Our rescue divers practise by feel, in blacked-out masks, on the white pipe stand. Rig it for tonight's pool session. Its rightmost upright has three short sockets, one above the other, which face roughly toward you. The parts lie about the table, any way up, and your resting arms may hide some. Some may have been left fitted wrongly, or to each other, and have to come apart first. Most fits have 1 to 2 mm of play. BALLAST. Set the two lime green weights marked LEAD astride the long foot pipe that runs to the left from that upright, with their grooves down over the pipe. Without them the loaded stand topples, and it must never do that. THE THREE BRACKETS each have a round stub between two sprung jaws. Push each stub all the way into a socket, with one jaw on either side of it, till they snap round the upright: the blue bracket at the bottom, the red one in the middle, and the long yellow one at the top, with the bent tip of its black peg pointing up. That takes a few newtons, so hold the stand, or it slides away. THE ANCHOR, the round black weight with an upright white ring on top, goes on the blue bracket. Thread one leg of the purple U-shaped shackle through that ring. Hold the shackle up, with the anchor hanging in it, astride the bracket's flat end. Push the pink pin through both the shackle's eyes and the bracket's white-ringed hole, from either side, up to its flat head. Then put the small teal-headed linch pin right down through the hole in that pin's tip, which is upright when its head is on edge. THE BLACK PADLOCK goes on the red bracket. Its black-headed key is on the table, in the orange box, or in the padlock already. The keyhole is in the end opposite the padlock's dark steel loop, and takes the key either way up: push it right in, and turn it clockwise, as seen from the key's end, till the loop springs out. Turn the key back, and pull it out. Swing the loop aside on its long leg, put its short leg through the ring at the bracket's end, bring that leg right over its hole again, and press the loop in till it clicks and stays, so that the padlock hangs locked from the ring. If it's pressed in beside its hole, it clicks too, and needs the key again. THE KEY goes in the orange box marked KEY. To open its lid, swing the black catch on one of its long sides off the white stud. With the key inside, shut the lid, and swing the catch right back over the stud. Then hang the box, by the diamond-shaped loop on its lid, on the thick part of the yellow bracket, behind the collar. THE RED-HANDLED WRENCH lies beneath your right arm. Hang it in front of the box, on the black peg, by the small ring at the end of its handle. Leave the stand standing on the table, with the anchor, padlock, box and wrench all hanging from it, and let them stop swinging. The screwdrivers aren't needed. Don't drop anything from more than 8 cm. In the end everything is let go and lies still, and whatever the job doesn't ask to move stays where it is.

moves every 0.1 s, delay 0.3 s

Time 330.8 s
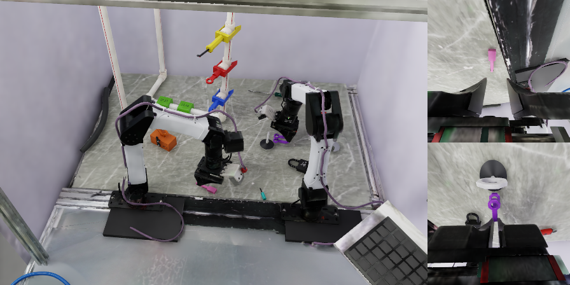C547 R574778510483598506525499597010 L493777457498600493459493409049

L518504499503507497500
L516503500502505498500
L514502501502503498500
L513501501502502498500
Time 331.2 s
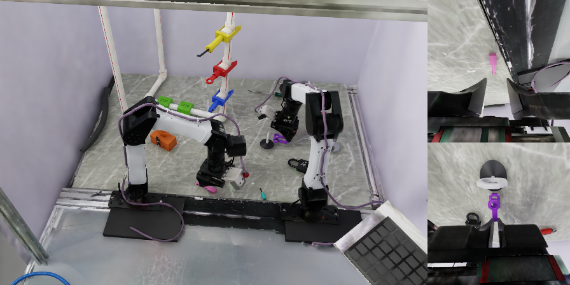C547 R574777510483598506525498597010 L495778457498600496453496412049

L512501501501502498500
L512501500501502498500
L511502500
L507501500
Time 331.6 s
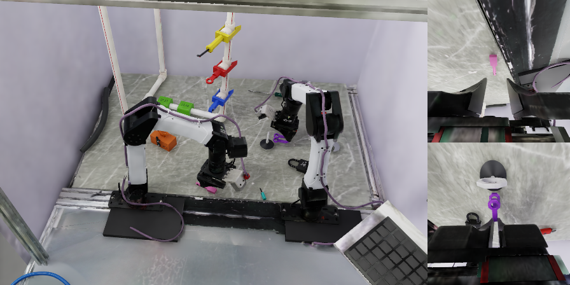C547 R574777510483598506525498597010 L496778457498600497452496412049

L503501500
hold
hold
hold
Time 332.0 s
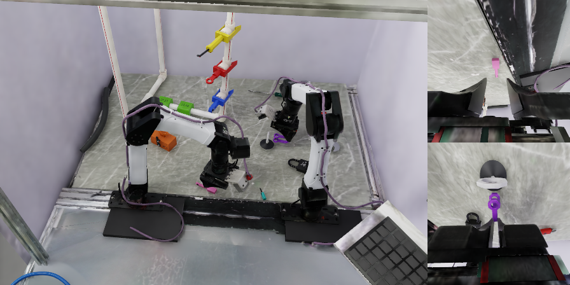C547 R574777510483598506525498597010 L499779457500600498451498413049

hold
L500510500
L501519501500498500500
L501523501
L497526500
L494525500
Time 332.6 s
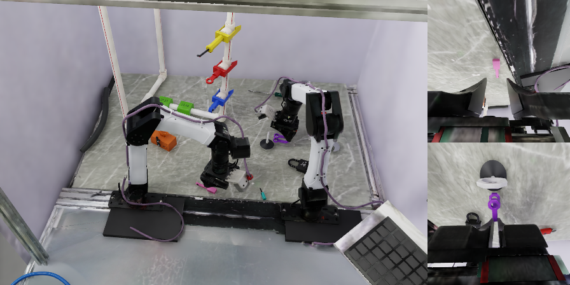C547 R574777510483598506525498597010 L500779457501600498451499413049

L494522499
L493518499
L493516499
L492516499
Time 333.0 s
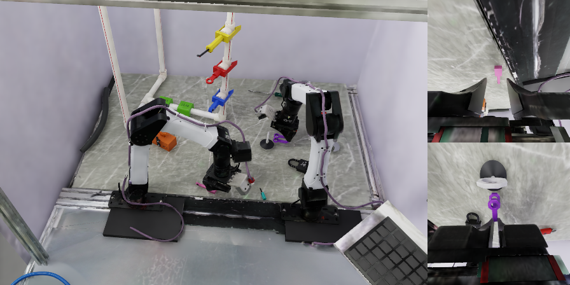C547 R574777510483598506525498597010 L501785457502600498451499413049

L491517499500498502500
L490518499500498503500
L490517499500498503500
L491513499500498503500
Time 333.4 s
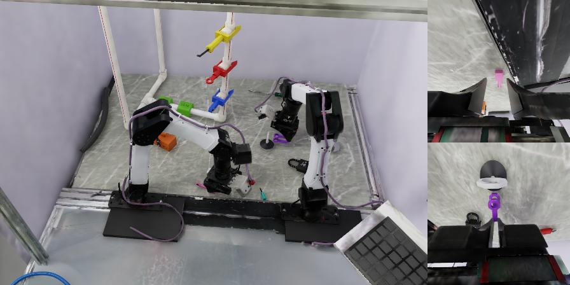C547 R574777510483598506525498597010 L502788458503600498451500413049

L491510499500498503500
L490508499500498503500
L489507498500498503500
L489507498499498503500
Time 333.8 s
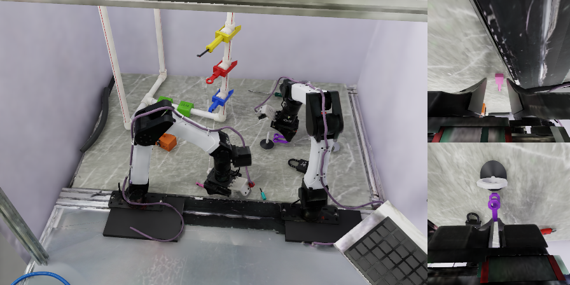C547 R574777510483598506525498597010 L502790458503600499451500413049

L488507498499498503500
L490506498499498503500
L494503498
L498501499
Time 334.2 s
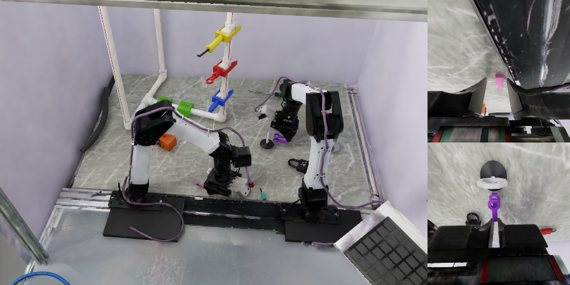C547 R574777510483598506525498597010 L501791458502600499451500413049

hold
hold
L500500499500500500460
L500500499500500500460
